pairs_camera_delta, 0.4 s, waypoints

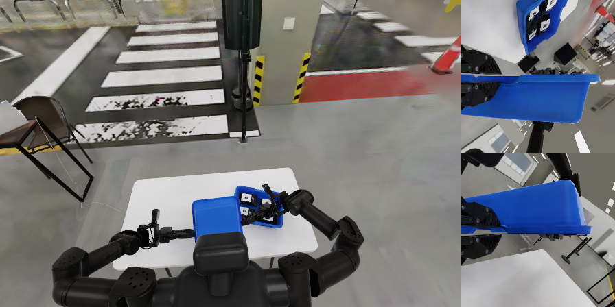R 64 349 1047, -90 42 -5, -7 -3 100, 11. L -187 398 1028, 100 -2 7, 7 2 -100, 10. Camera 1268, -2 -66 -75

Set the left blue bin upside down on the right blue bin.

R: position x=+27 y=+6 z=+14 rotation rx=-17.8 ry=+3.5 rz=+1.7 grip=-11 | L: position x=+25 y=-6 z=+16 rotation rx=-17.3 ry=+3.5 rz=+1.2 grip=-10
